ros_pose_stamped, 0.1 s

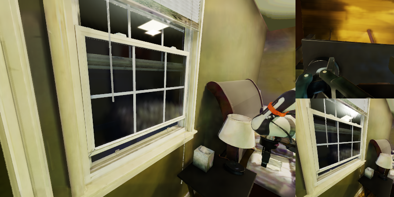R 240 -391 199, 0 -1 -100, -6 100 -1, 83. Camera 228 538 711, 74 -64 -20, -65 -76 1
pose: {position: {x: 0.2397, y: -0.3915, z: 0.1994}, orientation: {x: 0.029, y: -1.000, z: 0.003, w: 0.001}}
gripper: {position: 0.0832}

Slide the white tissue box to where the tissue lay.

pose: {position: {x: 0.2607, y: -0.3582, z: 0.2064}, orientation: {x: -0.006, y: -1.000, z: 0.001, w: -0.001}}
